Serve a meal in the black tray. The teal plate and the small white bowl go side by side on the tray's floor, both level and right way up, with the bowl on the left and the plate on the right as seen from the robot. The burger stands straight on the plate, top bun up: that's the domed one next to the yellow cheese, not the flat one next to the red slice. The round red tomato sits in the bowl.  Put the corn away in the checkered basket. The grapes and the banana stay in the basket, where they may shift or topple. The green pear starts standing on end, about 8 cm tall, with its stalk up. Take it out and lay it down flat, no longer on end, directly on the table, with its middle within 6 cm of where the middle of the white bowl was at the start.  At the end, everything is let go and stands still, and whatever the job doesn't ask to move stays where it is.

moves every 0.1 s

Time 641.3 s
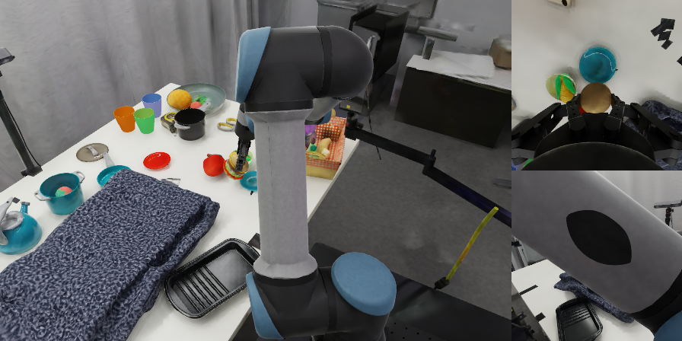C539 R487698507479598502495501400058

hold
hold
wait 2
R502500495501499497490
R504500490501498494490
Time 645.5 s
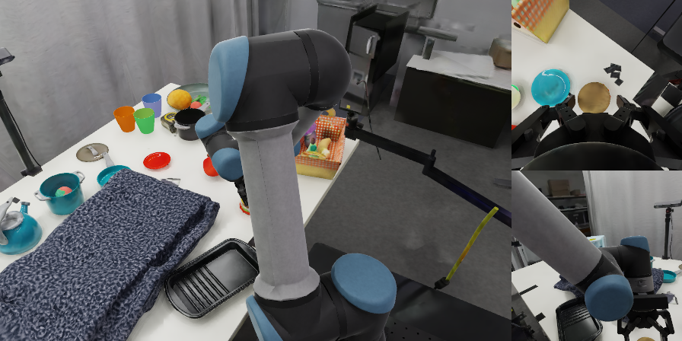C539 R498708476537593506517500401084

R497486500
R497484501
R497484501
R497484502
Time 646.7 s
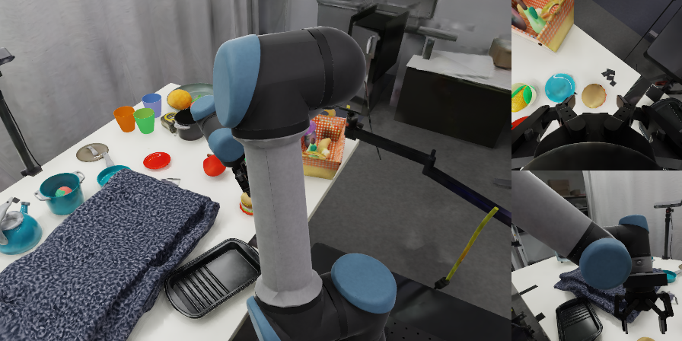C539 R497694475537593505517499401077

R499487503501500500460
R499492502501500501460
R499496502501500501462
R499496502501500500472
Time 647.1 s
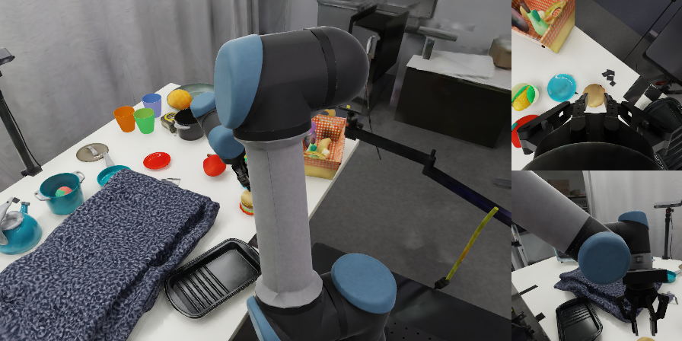C539 R496693475537593506517499401026

R500496502501500500482
R500497502
R500498502
hold
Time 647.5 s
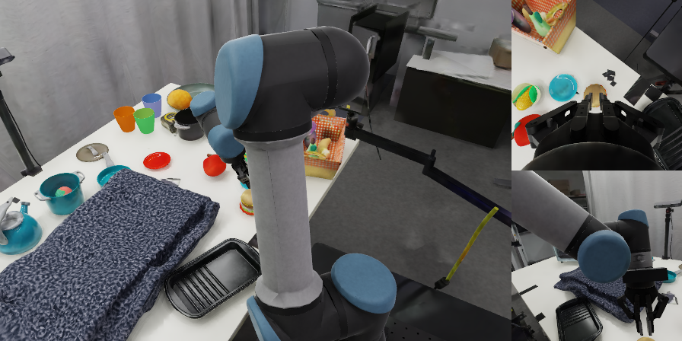C539 R496692476537593506517500401016

hold
R499500503
R496500512499500501500
R492500524497500502500
R488501537494499503500
R485502547493499504500
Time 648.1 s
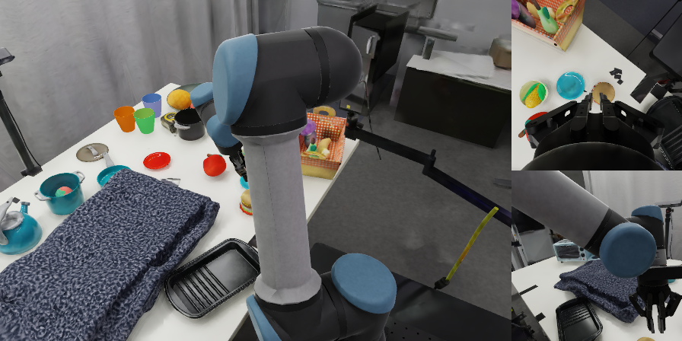C539 R493691485534594503518496402016

R484503556492499505500
R484505561492500506500
R485506565491500507500
R487508565490500508500
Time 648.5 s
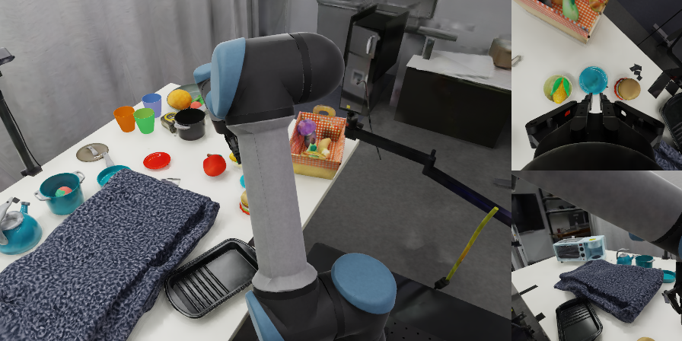C539 R487692507527596493519488403016

R489508564490499509500
R492510561491499509500
R494510556492500509500
R497511550492500508500
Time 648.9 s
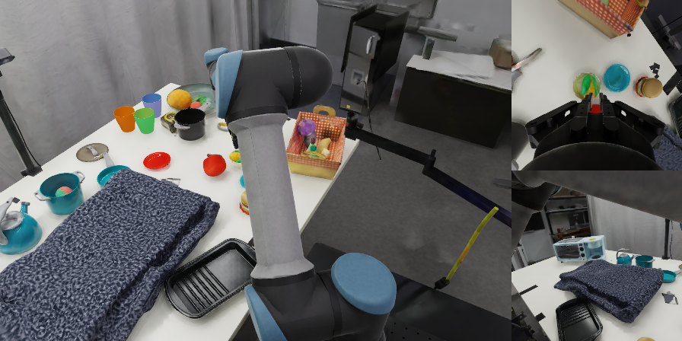C539 R484694528516597483521480404016

R499511543492500507500
R501511536494500507500
R502510529495500506500
R502509521496500505500
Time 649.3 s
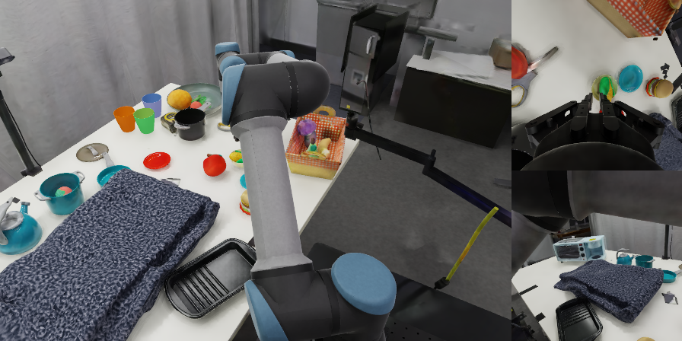C539 R484697541508597477523475406016

R501507513497500503500
R501505505
R501503501
R501503500
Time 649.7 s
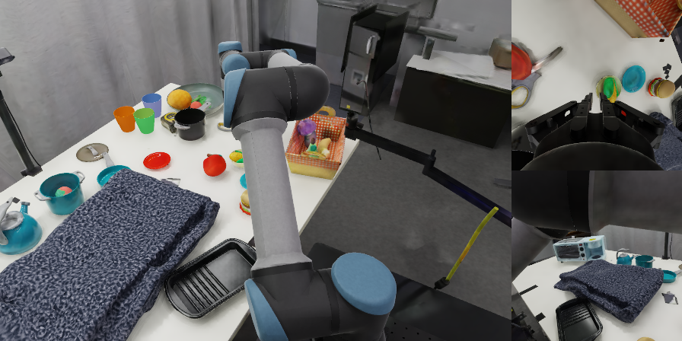C539 R484698543506597475524474406016

R501503500
R501503500
hold
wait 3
R500505498
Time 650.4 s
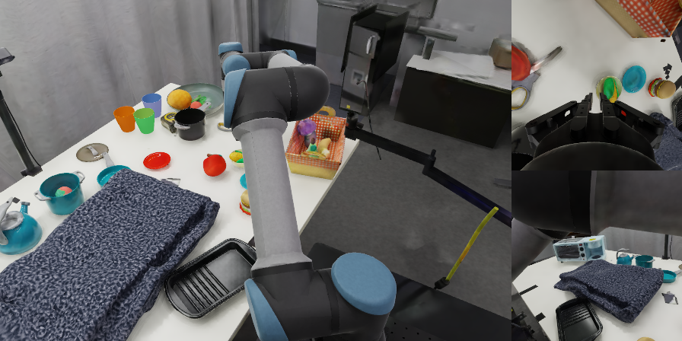C539 R485698543506597475524474406016

R500510497
R501514496
R501514496
R501514495
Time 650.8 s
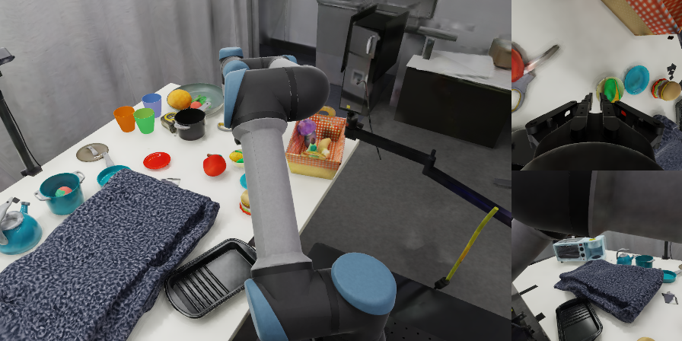C539 R485703542506597475524474406016

R501515495
R501514495
R500514496
R500511496
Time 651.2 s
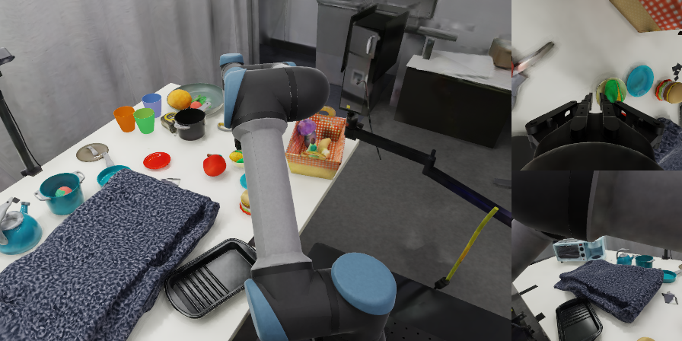C539 R485707541506597475524474406016

R500509497
R500507497
R500507497
R500505497
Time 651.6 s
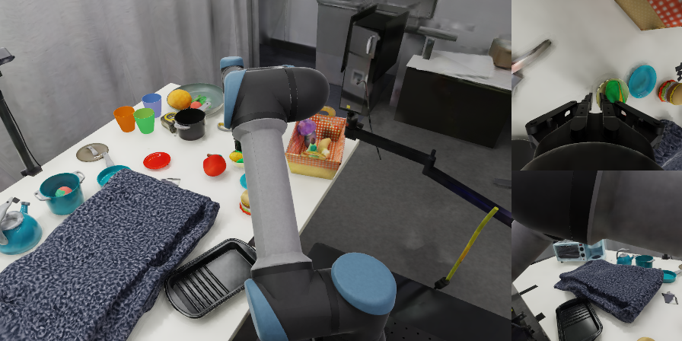C539 R485709541506597475524474406016

R500503498
R500501499500500499484
R500501499500500499484
R500500499500500500484
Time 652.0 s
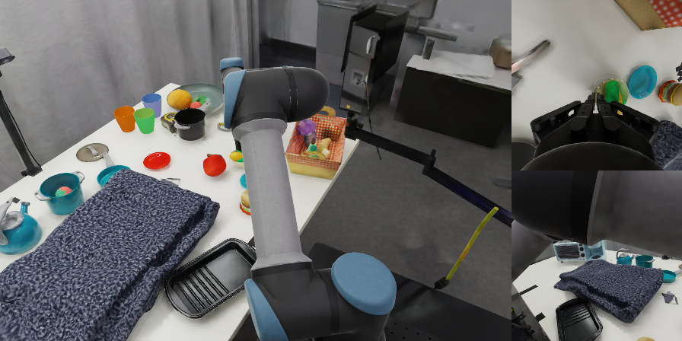C539 R485710540506597475523474406004

hold
R499495499
R499489499
R499484499
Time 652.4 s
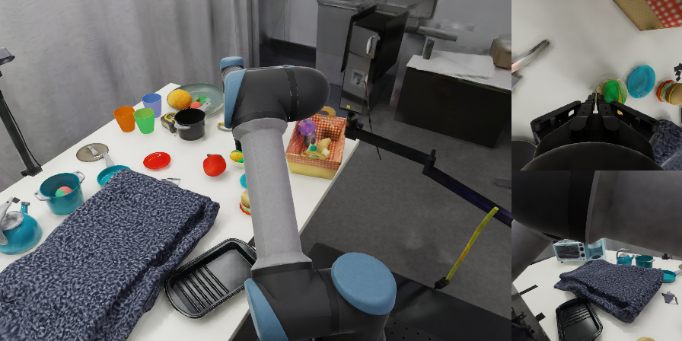C539 R485709540506596474524474406004

R499481500
R499480501
R499479501
R499478501
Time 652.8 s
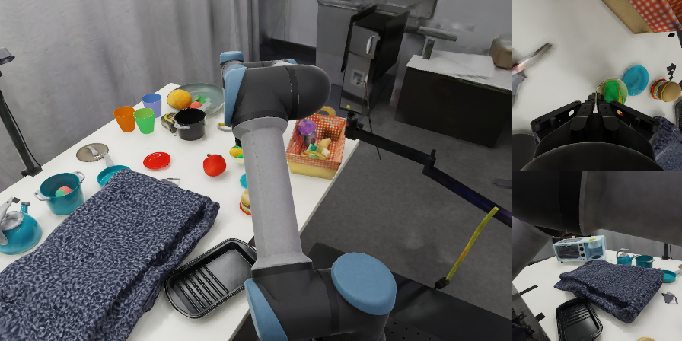C539 R486704540506596474524473407004

R499478501
R499478502
R499478502
R499477502
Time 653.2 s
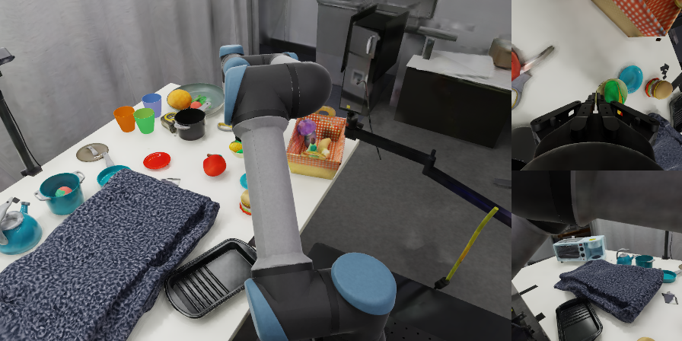C539 R486698540506596474524473407004

R499477502
R499477502
R499478502
R499478501
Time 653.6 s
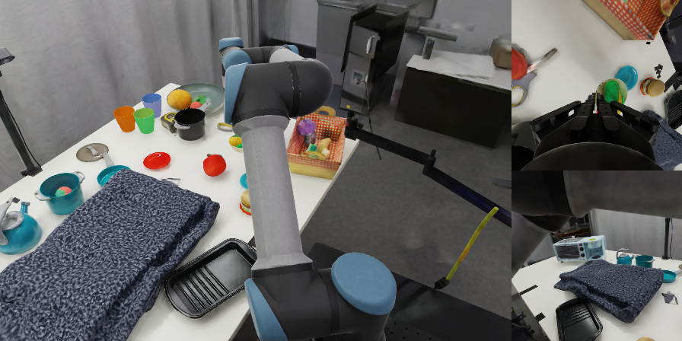C539 R485693540506596474524473407004

R499478501
R499483501
R499488502
R499493502
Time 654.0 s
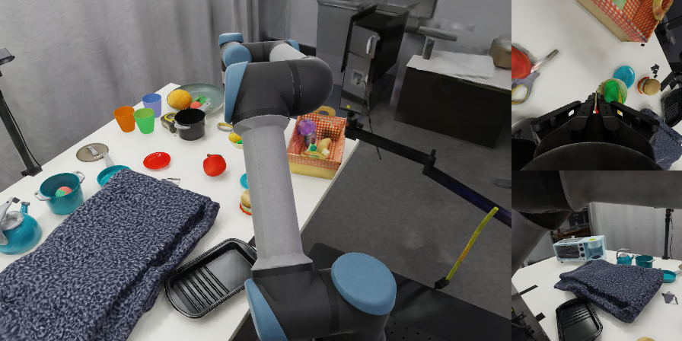C539 R485689540506596474524473407004

R499493501
R499494501
R499494501
R499496501
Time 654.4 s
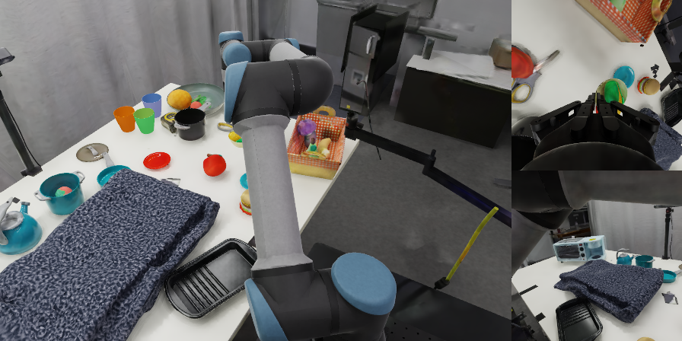C539 R485688540506597475524474406004

R499498500
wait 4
R498499497
R492497490
R484494479500502500496
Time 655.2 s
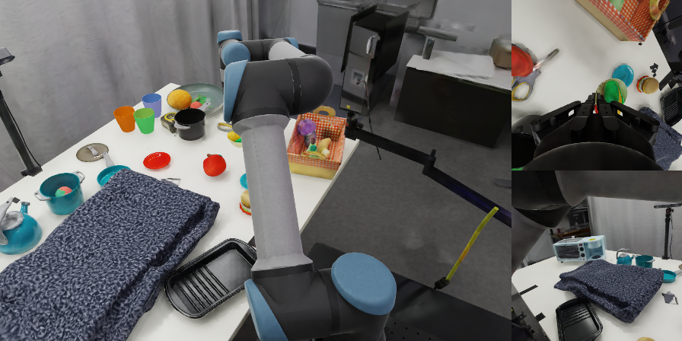C539 R484687538506597475523474406004

R476491466500503500496
R470489453501504500496
R465487441501504500496
R463487430501505500496
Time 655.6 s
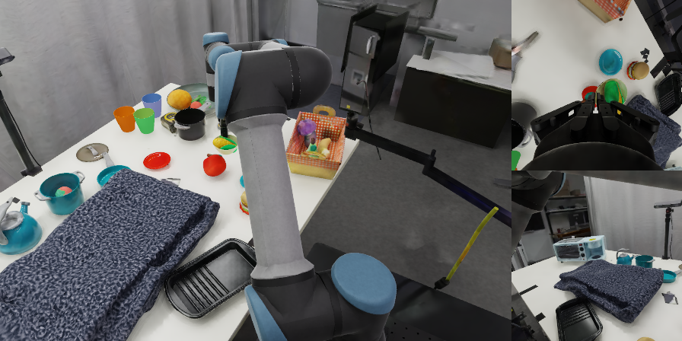C539 R473682521505597476519475405004

R464488419500506500496
R467490409500506500496
R471492401500506500496
R476495395500506500496
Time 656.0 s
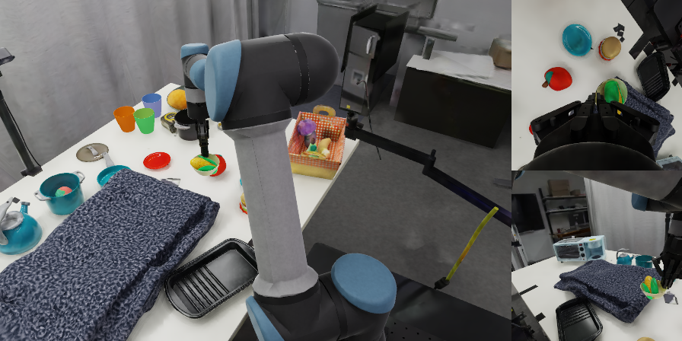C539 R461679489503597476512476404004

R482499392500506500496
R489503391500506500496
R496506393499506500496
R503509396499506500496
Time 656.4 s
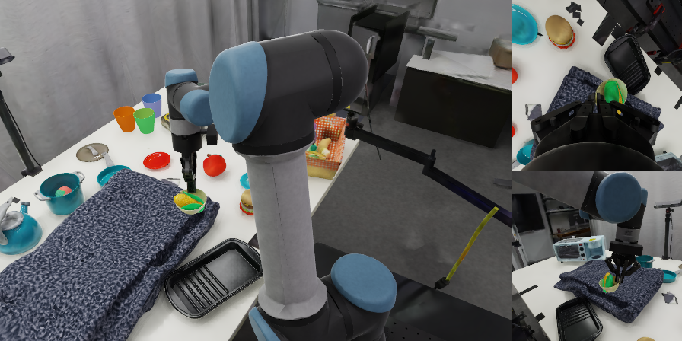C539 R457679450501597475504475403004

R508511403499505500496
R511513412499504500496
R512513424499504500496
R512512438499504500496
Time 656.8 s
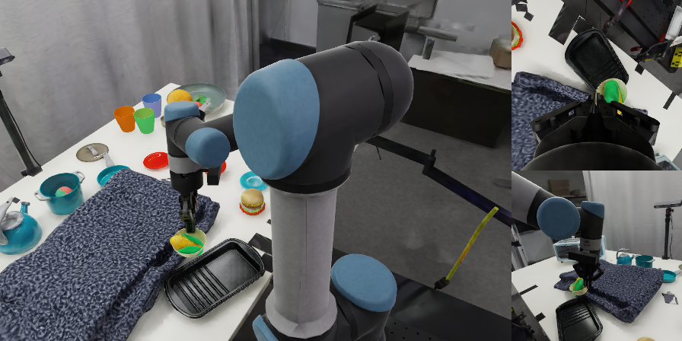C539 R461683420500597475499475403004

R511510454
R507507472
R504504487
R501502495
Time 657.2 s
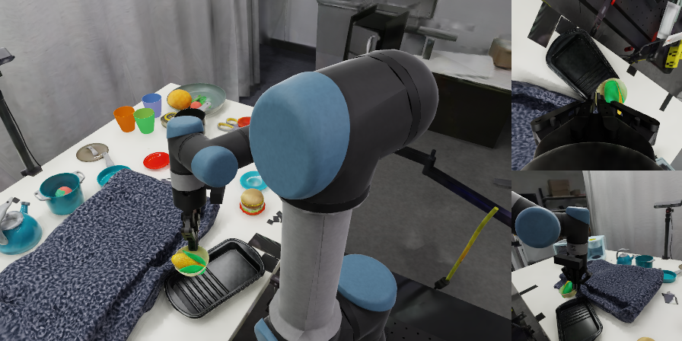C539 R463685411499597475497475403004

R501502498
R501502498
R501502498
R501502498
R501502499
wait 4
R500506500
